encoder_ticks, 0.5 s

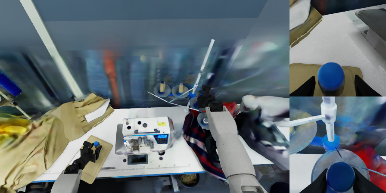R joints -16 -10 0 71 0 -32 6, 762 -314 284, 82 -2 -57, 4 -99 10, 34. L joints -8 21 0 -64 12 -10 27, 524 366 92, 85 -32 -42, -35 -94 1, 55. Torso joints -65. Base. Camera 157 60 1001, 66 0 -75, 0 -100 0
1862,1940,2049,2857,2046,1683,2114,34,1958,2282,2051,1322,2179,1932,2354,55,-65,0,0,2048

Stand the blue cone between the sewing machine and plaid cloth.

1869,1940,2049,2940,2046,1606,2114,21,1912,2291,2073,1227,2190,1973,2354,56,-65,0,0,2048
